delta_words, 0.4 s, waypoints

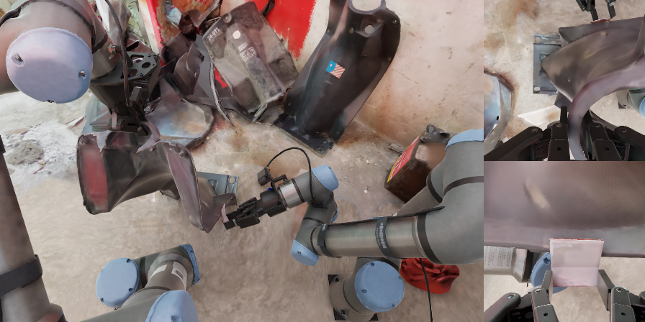R -18 737 294, -89 37 -27, 6 68 73, 49. L -208 451 396, 14 99 6, -11 8 -99, 16. Camera 980, 2 82 57, 100 -3 0

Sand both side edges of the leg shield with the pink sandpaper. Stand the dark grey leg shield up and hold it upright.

R left 4 up 14 near 17 tipaway 0 close 11 L right 0 tipaway 0 close 16
